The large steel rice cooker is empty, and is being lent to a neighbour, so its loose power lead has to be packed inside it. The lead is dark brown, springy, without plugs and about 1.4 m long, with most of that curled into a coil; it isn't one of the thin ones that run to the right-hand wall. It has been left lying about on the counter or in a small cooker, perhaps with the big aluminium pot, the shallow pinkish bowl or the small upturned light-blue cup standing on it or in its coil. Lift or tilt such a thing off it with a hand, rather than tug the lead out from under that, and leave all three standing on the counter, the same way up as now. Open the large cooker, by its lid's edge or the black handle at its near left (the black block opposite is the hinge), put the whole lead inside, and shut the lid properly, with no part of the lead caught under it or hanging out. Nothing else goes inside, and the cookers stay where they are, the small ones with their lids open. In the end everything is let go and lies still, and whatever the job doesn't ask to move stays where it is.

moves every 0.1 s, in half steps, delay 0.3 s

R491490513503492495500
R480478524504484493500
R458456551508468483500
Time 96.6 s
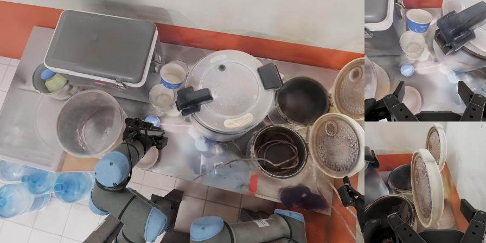C576 R632698244522554582597498475088 L454700287512588547597500475087

R446440569511456478500
R425434587517446470500
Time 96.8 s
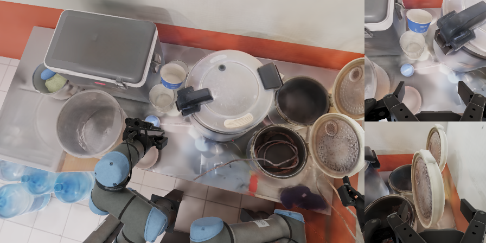C576 R631698245521553583597497477088 L454700287512588547597500475087

R415436592518442468500
R393452594521444465494
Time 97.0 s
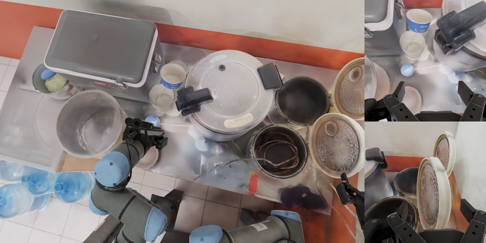C576 R628693250515550586599492488088 L454700287512588547597500475087

R384466592521446465494
R366496579524452466492
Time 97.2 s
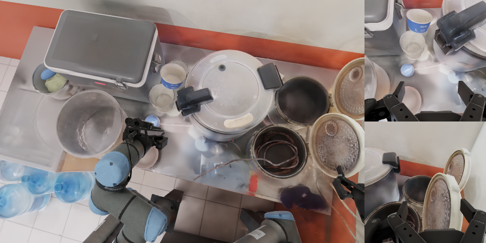C576 R621687258504544590598483505088 L454700287512588547597500475087

R363516569524458466500
R356538550524468468500
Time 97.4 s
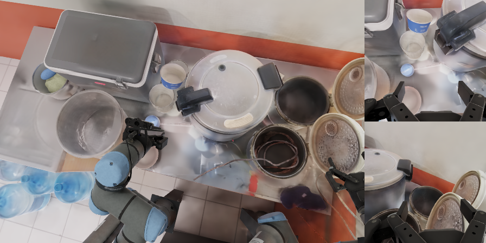C576 R611683266492538592593471521085 L454700287512588547597500475087

R355544540523476471500
R353552524522482475500
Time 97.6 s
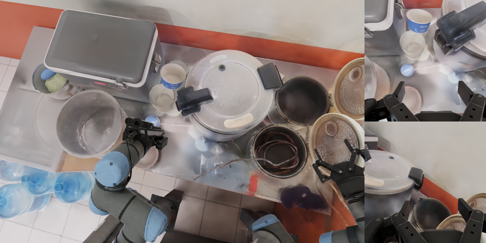C576 R599682274482532593585458532081 L454700287512588547597500475087

R352552518520486476500
R351552508518490476494
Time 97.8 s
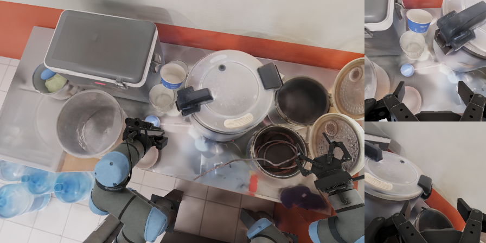C576 R585686278475527593577447536080 L454700287512588547597500475087

R350550504518494476494
R351550500516496477493
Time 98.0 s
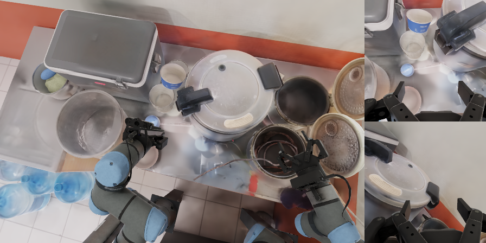C576 R572690281472523593570439536080 L454700287512588547597500475087

R351550500515496473500
R351548502514496469500
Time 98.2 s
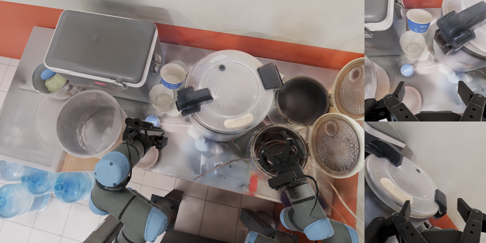C576 R558695281471519594564431534077 L454700287512588547597500475087

R352548506513496465500
R351550516514496461500
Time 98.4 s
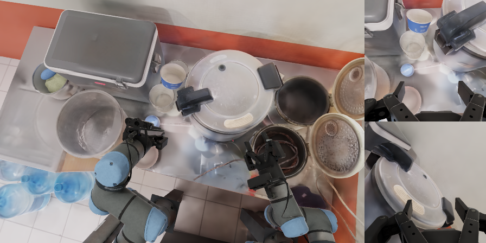C576 R544700281471517594558425531074 L454700287512588547597500475087

R353550522515496458500
R357554540520494453500
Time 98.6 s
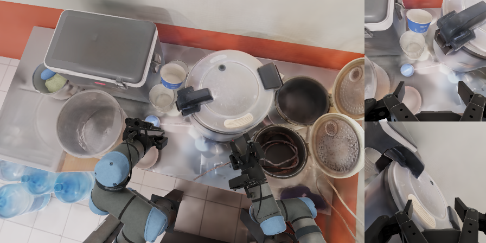C576 R531704282472515595550418528073 L454700287512588547597500475087

R364556548522494452500
R386556561525496454500
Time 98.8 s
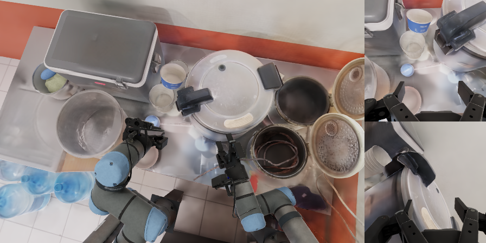C576 R517709283473515595538411525073 L454700287512588547597500475087

R404552560522496461500
R439540548517498472500
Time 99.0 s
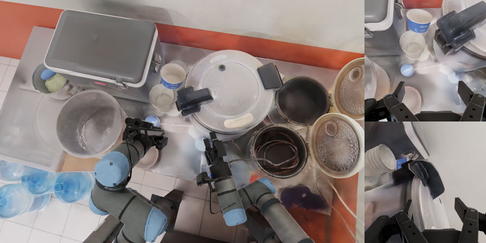C576 R504714287473512595524405519073 L454700287512588547597500475087

R459526530511498480500
R483512513506500492500
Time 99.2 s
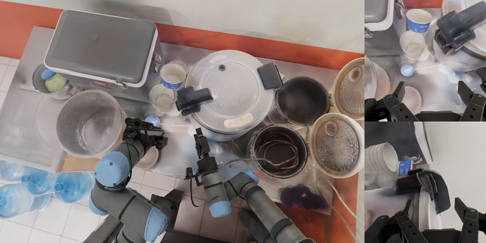C576 R494719292473509596510401512073 L454700287512588547597500475087

R493504504
hold
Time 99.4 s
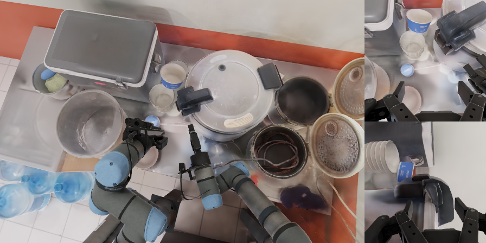C576 R488722296473506596501400507073 L454700287512588547597500475087

hold
hold
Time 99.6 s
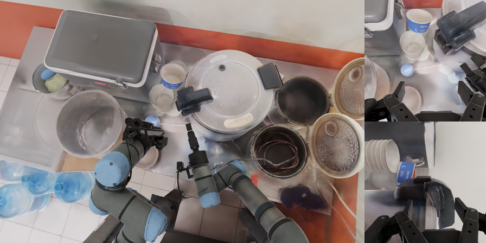C576 R487723298473505596498400505073 L454700287512588547597500475087

R495500514500500500488
R491498527500500500488
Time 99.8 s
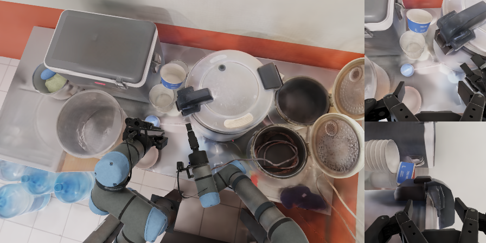C576 R487723298473505596498400505073 L454700287512588547597500475087

R488498541500500500481
R488500541500500500491
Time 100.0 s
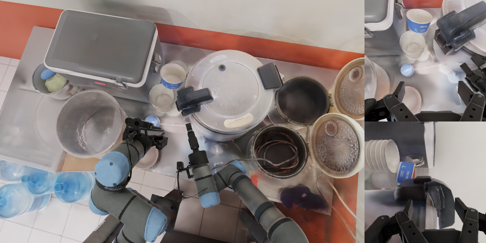C576 R487723298473505596499400505073 L454700287512588547597500475087

R490500538500500500491
R490502532
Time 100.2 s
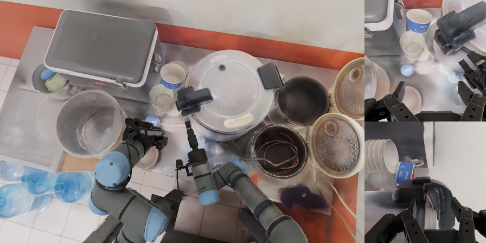C576 R486723300473505596499400505061 L454700287512588547597500475087

R492502525
R494502522
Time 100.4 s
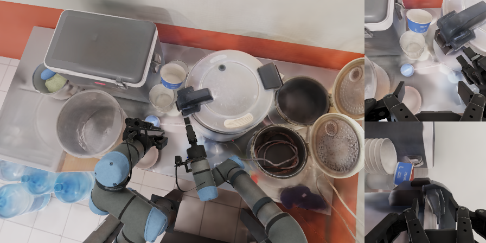C576 R485722304473505596499400505053 L454700287512588547597500475087

R497492513498500501495
R500484506497500503495
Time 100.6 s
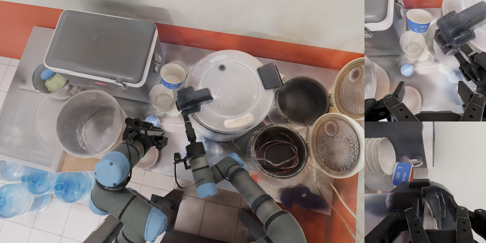C576 R484722307473505596499400505052 L454700287512588547597500475087

R502470501496500507487
R502460501497500511491
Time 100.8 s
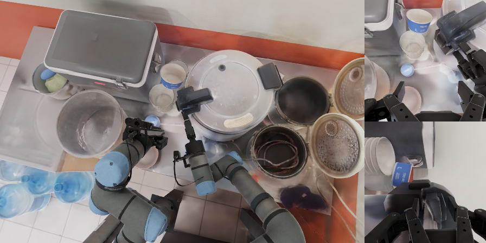C576 R484722308473505596499400505052 L454700287512588547597500475087

R505440505498500517491
R508420506500500521500
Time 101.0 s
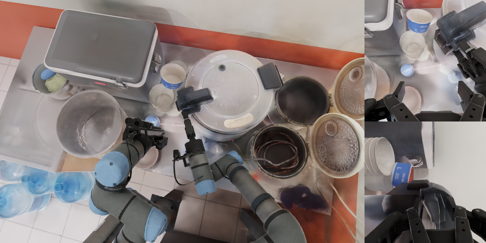C576 R484721309473506596500400506047 L454700287512588547597500475087

R519390507498500530500
R526370505495500535500
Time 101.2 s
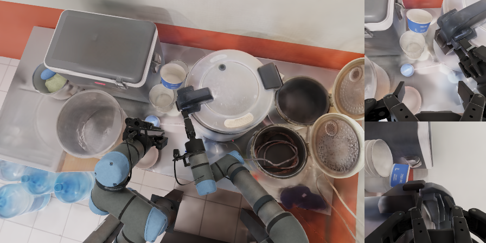C576 R484718309473507596503400508039 L454700287512588547597500475087

R541352507495500541500
R550348509495500543500
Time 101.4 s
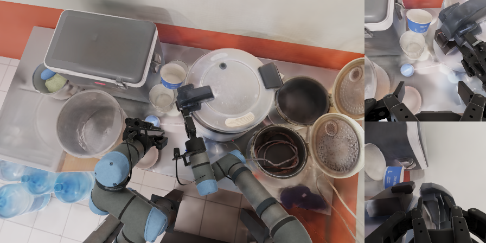C576 R484711309472505596511401508038 L454700287512588547597500475087

R562348514495500543500
R569352516493500543500
